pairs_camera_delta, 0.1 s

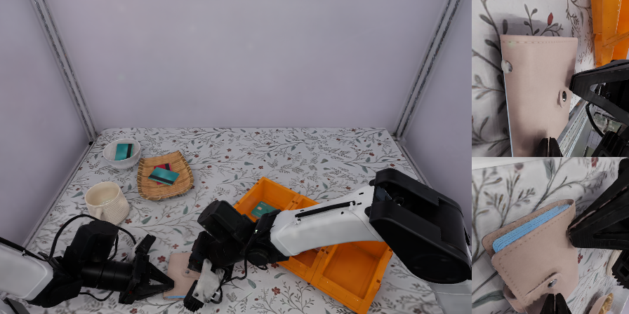R -99 249 683, -67 45 59, -71 -62 -33, 0. L -150 281 654, 86 32 40, 50 -70 -52, 0. Camera 668, -2 -76 -65

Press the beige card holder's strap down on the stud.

R: position x=+0 y=+16 z=+1 rotation rx=-0.8 ry=+0.3 rz=-0.6 grip=+1 | L: position x=-7 y=+9 z=+7 rotation rx=-1.9 ry=-2.7 rz=+1.7
